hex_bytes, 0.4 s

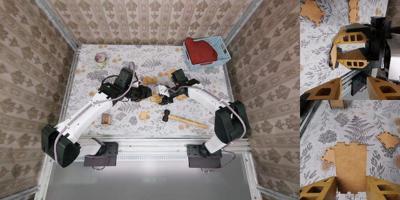R 46 730 260, -80 58 -16, -16 5 99, 30. L -2 651 250, 72 68 11, 68 -73 9, 28. Camera 850, 1 94 33, 100 -1 0

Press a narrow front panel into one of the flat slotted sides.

7EC80280F80F7F581FCC481C81585C7E58207EEB41
